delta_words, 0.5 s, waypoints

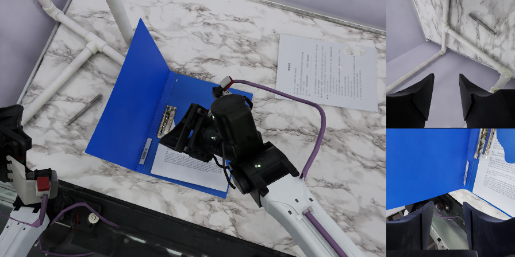R -41 596 117, -67 63 39, 64 76 -13, 49. L -310 469 129, 34 71 62, -33 70 -63, 41. Camera 748, 0 97 24, 100 0 0

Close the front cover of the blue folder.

R left 37 up 50 near 31 tipaway 5 cw 11 tipright 14 open 13 L right 0 tipaway 0 close 1
